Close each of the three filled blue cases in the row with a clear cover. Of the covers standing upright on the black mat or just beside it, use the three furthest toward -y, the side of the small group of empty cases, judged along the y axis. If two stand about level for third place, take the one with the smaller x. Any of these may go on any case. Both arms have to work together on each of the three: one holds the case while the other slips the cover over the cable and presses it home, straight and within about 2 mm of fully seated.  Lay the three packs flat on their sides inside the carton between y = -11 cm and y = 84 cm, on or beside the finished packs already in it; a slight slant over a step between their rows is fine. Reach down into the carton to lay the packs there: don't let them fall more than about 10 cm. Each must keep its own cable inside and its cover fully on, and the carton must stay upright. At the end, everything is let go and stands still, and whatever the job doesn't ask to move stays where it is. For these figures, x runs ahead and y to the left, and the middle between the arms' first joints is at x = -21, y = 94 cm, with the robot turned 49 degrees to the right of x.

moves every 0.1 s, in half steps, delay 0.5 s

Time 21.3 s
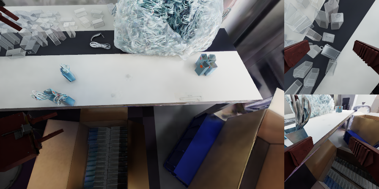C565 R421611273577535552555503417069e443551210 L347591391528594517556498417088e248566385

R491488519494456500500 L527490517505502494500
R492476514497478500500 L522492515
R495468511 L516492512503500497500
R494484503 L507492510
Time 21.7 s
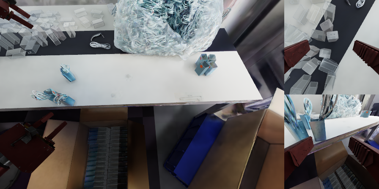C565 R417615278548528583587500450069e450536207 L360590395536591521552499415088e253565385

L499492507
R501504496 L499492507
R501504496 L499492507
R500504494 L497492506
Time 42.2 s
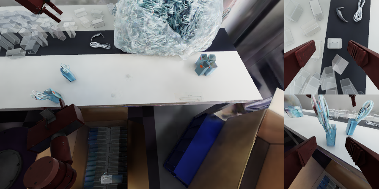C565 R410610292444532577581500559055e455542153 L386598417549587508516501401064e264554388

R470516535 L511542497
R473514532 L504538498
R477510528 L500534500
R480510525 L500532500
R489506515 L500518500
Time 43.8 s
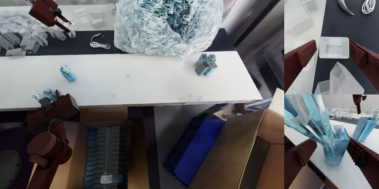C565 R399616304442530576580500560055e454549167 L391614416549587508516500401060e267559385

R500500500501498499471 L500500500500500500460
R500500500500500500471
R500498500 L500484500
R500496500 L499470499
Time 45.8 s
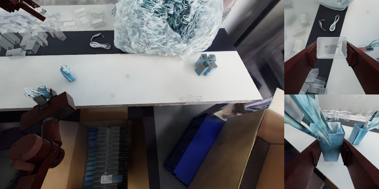C565 R400610305446531578582500557030e455544165 L394575380548587515532499405041e277548385

L510492378500492500490
L511494377500492500490
L512496379500490500490
L512494379501492499490
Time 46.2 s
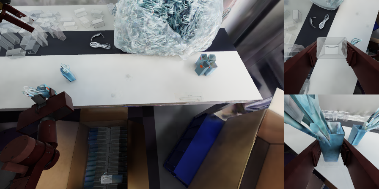C565 R399609305449531580584499554030e456543165 L396570354546587520540500408041e291548377

L508496398501494501490
L507496413500494500490
L506496438500494500490
L503498459e519468482
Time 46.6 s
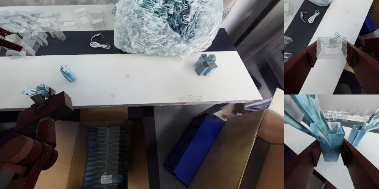C565 R399609306449531580584499554030e456543165 L398569328544587524547500412041e305546364

L501500479e508472500
hold
hold
hold
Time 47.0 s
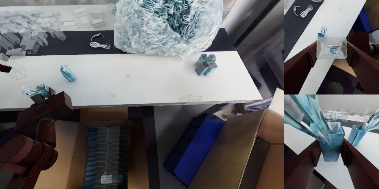C565 R399608306449531580584499554030e456543165 L400568307543587526552500415041e316543351

L502504489
L505510474
L505524472
L503534473e504490496
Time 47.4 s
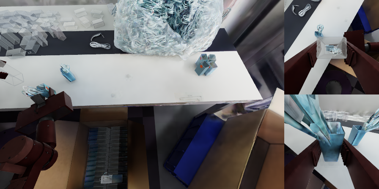C565 R399608306449531580584499554030e456543165 L400567303542587527553500415041e318540349

L501540487e497490509
L501542501
L499532521
L498518540
L498516540e483492536
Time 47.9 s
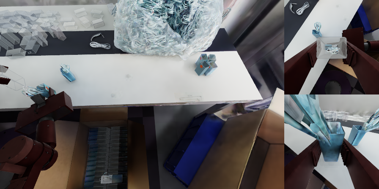C565 R399609306449531580584499554030e456543165 L401571299542587527553501415041e319541346

L498520531e484490532
L501520520
L500522508
L500514503
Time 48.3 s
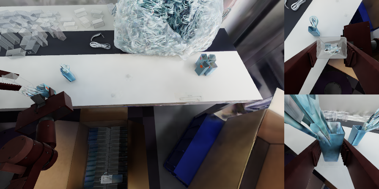C565 R399609306449531580584499554029e456543165 L401579300542587527553501415041e317541349

L499504501
hold
hold
hold
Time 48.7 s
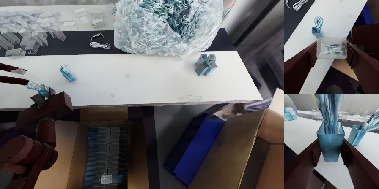C565 R399609306449531580584499554029e456543165 L401582306542587527553501415041e314541354

L501506499
L501512496
L500514497
L500514500
L500514500
L499516499e500492506
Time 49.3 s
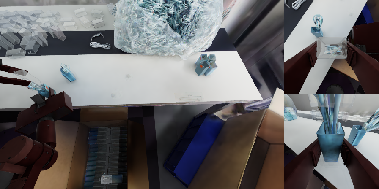C565 R399609306449531580584499554030e456543165 L401584306542587527553501415041e314542354

L499516499e500490506
L500514500
L499514499
L497516500
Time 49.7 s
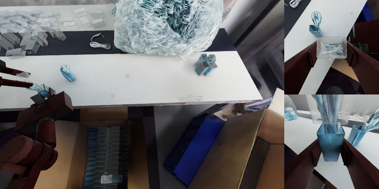C565 R399609306449531580584499554030e456543165 L401587306542587527553501415041e314543354

L499510499
L499504499
L497504500
L497504500
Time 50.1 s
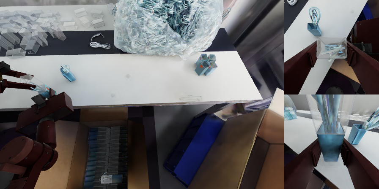C565 R399609305449532580585500553030e456543164 L401589305542586527553500415041e313542355

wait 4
L497496500500500500524
L497488497500500500524
L496478499501500501515
R501504499 L496468499
L494442495
L493422493
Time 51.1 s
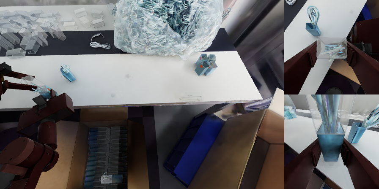C565 R400610305450532580585500553030e456543164 L401590305543586527553499415045e313543355

R505488491500496500490 L485434530499510499500
R511474483500492500490 L477452566500518500500e453474574
R519454471499486499490 L472488600500522500500e422498595
R526436461499480499490 L471512616499528499500
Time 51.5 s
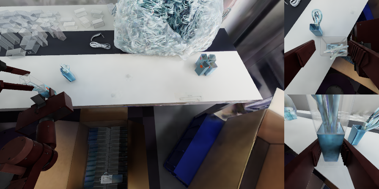C565 R399609305449531580584499554030e456543164 L400586306542586528554501416064e313540356

R549452442493478493490 L467524623500528500500
R567474423487478491490 L469524621500528500500
R574526427484490485490 L469524621499528501494
R573572440481500482490 L469524621499528501494
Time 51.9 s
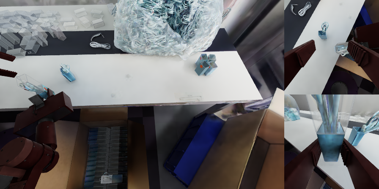C565 R400605302445532577582500558030e456539162 L396573314545586523544501410064e308535365

R567590443481504482490 L469524621499528499500e392528539
R565592445482506484490 L467524620497526500500e402526529
R565594445482506484490e501486501 L466526619499526501500
R565594445481506482490e502486507 L467522617500528500500
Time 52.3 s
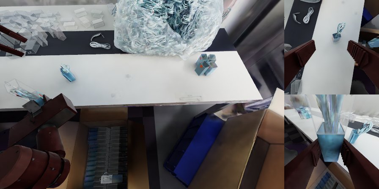C565 R411597289436540566572500570030e458528157 L390578339549586512522502402062e285540383

R565594445480506484490 L467522620499526501495
R563594444481504482490 L469522618497526500495
R557594441482500481490 L470526614497528500500
R553596437482498481490 L471532613499526501500
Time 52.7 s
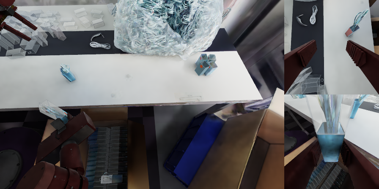C565 R426617276444557561574500567030e458525153 L383583365550587500498501400059e263544392

R544596432481492479490 L476538590500520500500e504512496
R539596427478488477490e504500534 L481542570499514499500e508516494
R529596423479480475490e504498539 L487536546497510500500
R521594419481474474490 L491528530499506501500
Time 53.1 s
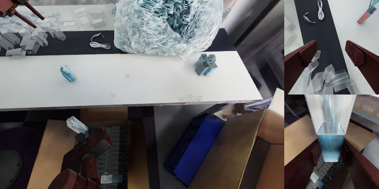C565 R440637264455572554576499565030e458524155 L376588390548587488475501403055e252544394

R513592416481470471490 L496514513
R508590412479466470490
R506594418479464470490
R505600425482460469490
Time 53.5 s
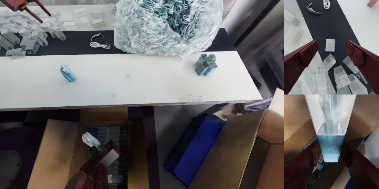C565 R449656251464584541573498569030e459526159 L372595408547586482462501408055e252545394

R505608439483458468490
R507610449485460467490e473560617
R499564475491472480490e480542566
R500572492494468478490
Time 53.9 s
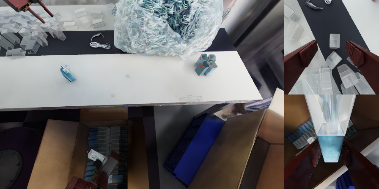C565 R454679231480596518552495585030e459528171 L371598413546587480459501409055e253546394

R510610495495462465490
R501616490493462469490
R498602496495470476490
R499576499497484486490
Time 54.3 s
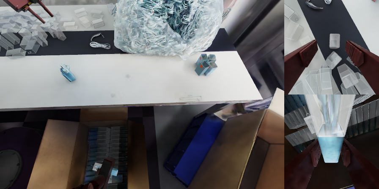C565 R455700218500600504527497596030e455538190 L371598413546587480459501409055e253546394

R493558499498494496490
R494546497
R496538499
R497520500
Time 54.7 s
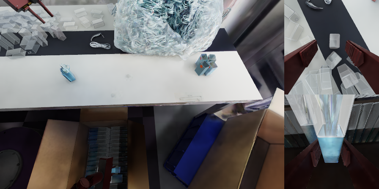C565 R457721217521598502501498600030e448558190 L371598412546587480459501409055e253546394

R497506500
Re501502490
Re501502490
hold
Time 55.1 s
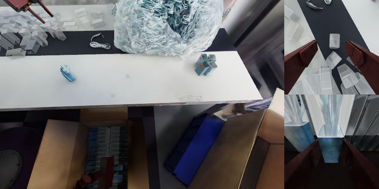C565 R458732217526597502496499600030e440570192 L371598412546587480459501409055e253546394

hold
hold
hold
hold
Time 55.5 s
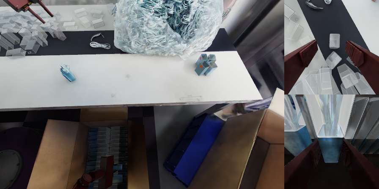C565 R457734218525597502496499600030e437573192 L371598412546587480459501409055e253546394

R500500500500500500514
R501500499500500500514
R500500500500500500508
hold
hold
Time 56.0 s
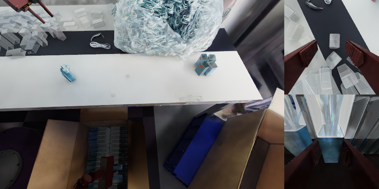C565 R457734218525597502496499600030e438573191 L371598412546587480459501409055e253546394

hold
R499484499
R496468499
R494444500
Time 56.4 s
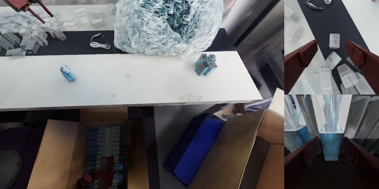C565 R457734218526597502496499600044e438573191 L371598412546587480459501409055e253546394

R493424502501504501500
R495404506502516510500
R492392509502526518500
R494382519505534524508
R489378523507540528508e544386470
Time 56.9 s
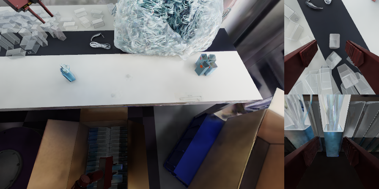C565 R456730217525597502496499600044e441568190 L370598412546587480459501409055e253546394

R491382538508540527505e533396468
R490386548511538527500
R488392563514532526500
R491394571515528525500
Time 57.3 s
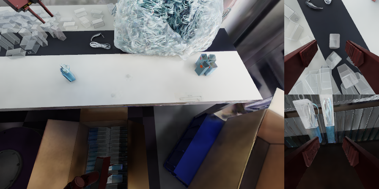C565 R453709219515599501511498599047e452549187 L370598412546587480459501409055e253546394

R488398577515526525500
R487402578515526525500
R487404578518526525500
R488404577518524525500
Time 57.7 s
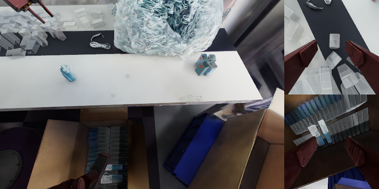C565 R450684227495600506538497593054e459528181 L370598412546587480459501409055e253546394

R486406580516522524500e498478476
R483406583518522525500e499480483
R476408581521520525500
R472412583522518526500
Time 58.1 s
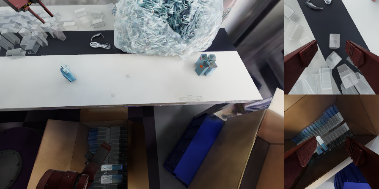C565 R447662243478596520556496583054e460518172 L370598412546587480459501409055e253546394

R463416583524512528500
R459418585526510527500
R453424585529508527500
R448428585531506529500
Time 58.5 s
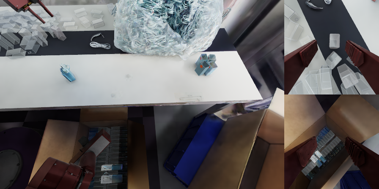C565 R443642261465586537569497572054e460515166 L370598412546587480459501409055e253546394

R448436588529506527500
R446442592528506526500e495552526
R454458602526510522500
R460474607522512518500
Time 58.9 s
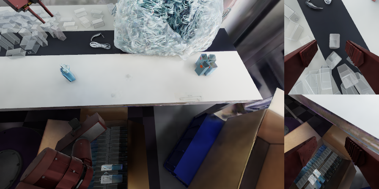C565 R435623280453568556576498565054e460519163 L370598412546587480459501409055e253546394

R469496594515510514500
R477510583510510510500
R481518556504506504500
R483522530e491518533
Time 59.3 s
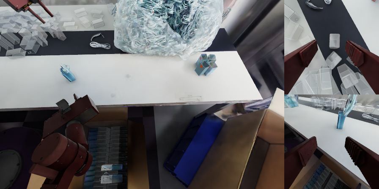C565 R423609300445544571579499561054e458530166 L370598412546587480459501409055e253546394

R492514512
R497504503
hold
hold
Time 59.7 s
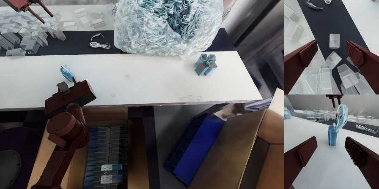C565 R418608319448531579584499555054e456542176 L370598412546587480459501409055e253546394

R493506510501498501500 L510508493500502500495
R487512520 L521518484500502500495
R478516529500496500500 L525530479500502500495
R474518533 L525540479
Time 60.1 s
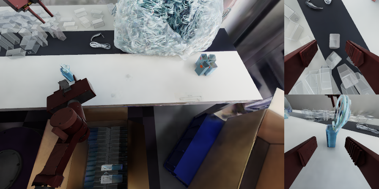C565 R417610322448531580584499554054e455544180 L370598412546587480459501409055e253546394

R474516533 L515542487
R477512530 L504540496
R480510528 L501536499
R481510523 L500534500
R489504512 L500520500
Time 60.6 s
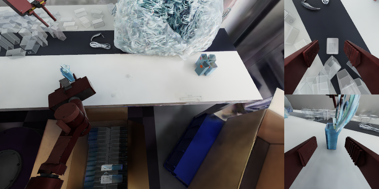C565 R413613326447531579583500556054e453547185 L375603409545587479458500409049e256548393

R497500503 L500506500
hold
hold
hold
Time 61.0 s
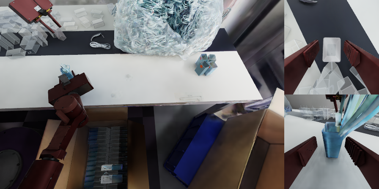C565 R409616333446531579583499556054e451550191 L376611408545587479458500409048e257551391

R500500500500498500460 L500500500499502499460
R500500500500498500460 L500500500499502499460
R500500500500500500468 L500500500500500500471
R500500500500500500471 L500500500500500500471
R501500501500500500471 L499500499500500500471
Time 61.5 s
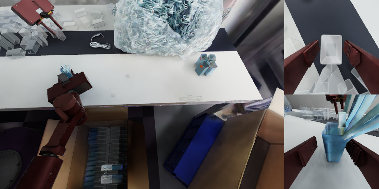C565 R407616334446530579582499557054e450550193 L376613407545587479458500409048e257552391

R500502500500500500471
R500498500 L500484500
R500492500 L500470500
R500488500 L501446501
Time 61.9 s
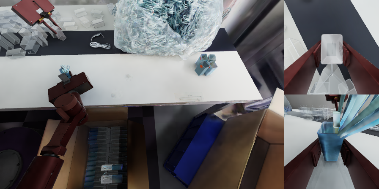C565 R408617334446531578582500557030e450550193 L376614408545587479457500410029e257552391

R500486500 L500426500
R500484500 L500412500
R500480500 L501406499
R496478499 L514412464500508500490
